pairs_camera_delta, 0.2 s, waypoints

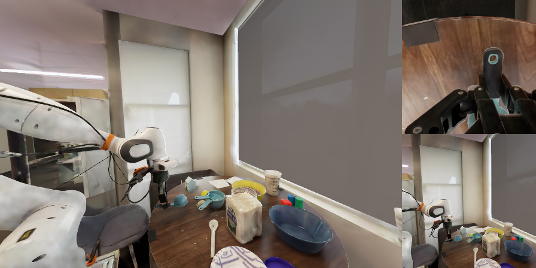R -161 316 569, 14 99 5, -24 -2 97, 21. Camera 400, -2 -100 -6

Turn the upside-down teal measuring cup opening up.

position x=-1 y=+0 z=+45 rotation rx=+0.8 ry=+14.0 rz=+1.4 grip=-21
